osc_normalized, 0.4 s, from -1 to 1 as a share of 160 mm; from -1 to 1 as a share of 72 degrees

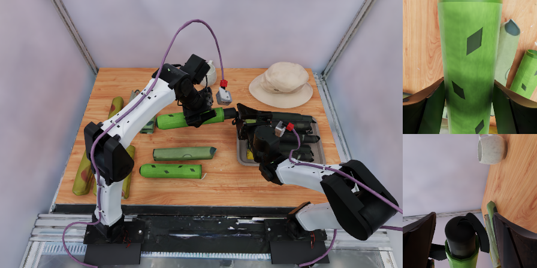R 369 -138 181, 99 6 -14, -14 -2 -99, 69. L 351 16 188, 15 -40 -91, -98 -15 -9, 53. Camera -110 -2 859, 51 1 -86, -1 -100 -2

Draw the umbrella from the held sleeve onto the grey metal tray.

[0.002, 0.004, -0.003, 0.000, 0.000, 0.000, -0.59, -0.002, 0.000, -0.001, 0.001, 0.001, -0.001, 0.46]
